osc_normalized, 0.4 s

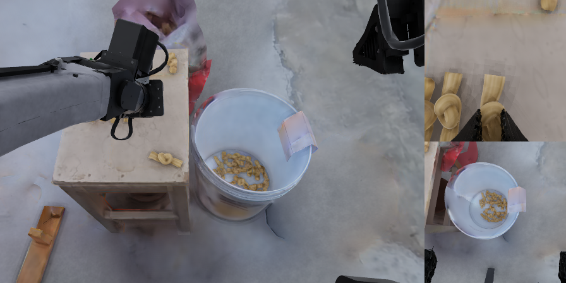R 277 -266 311, 49 3 -87, 3 -100 -1, 94. L 427 58 37, 52 -8 -85, -9 -100 4, 15. Camera 54 0 553, 46 -12 -88, -13 -99 7

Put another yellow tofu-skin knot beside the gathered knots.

[0.000, 0.000, 0.000, 0.000, 0.000, 0.000, -1.00, -0.001, -0.004, 0.002, -0.005, -0.008, 0.000, 0.71]
